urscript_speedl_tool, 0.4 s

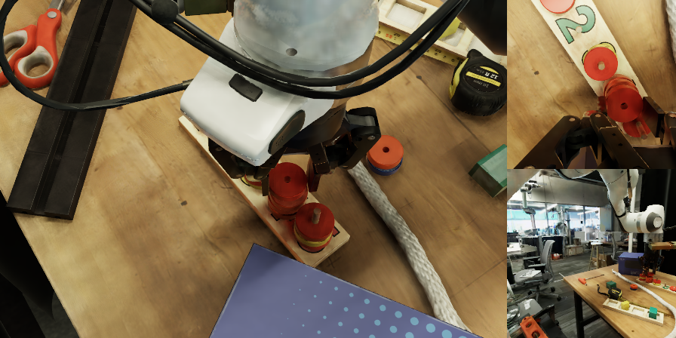R 34 503 257, 0 100 0, 100 0 9, 36. Camera 571, 0 88 47, 100 0 0

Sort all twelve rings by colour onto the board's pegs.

speedl(in_tool([0.001, -0.001, 0.006, 0.00, 0.00, 0.00]), a=5)
rq_move(254)
